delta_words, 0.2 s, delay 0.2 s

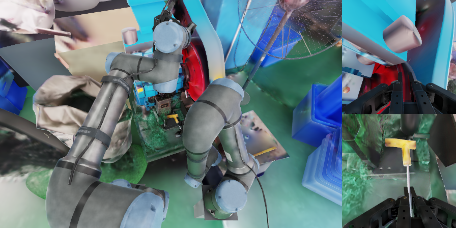R 78 1005 516, -23 78 58, 93 -1 38, 5. L 69 456 660, 24 56 79, 59 -73 34, 12. Camera 1055, 1 84 54, 100 -1 0

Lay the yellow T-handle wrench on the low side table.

R right 10 up 3 near 6 tipnear 3 ccw 3 close 5 L right 0 close 1
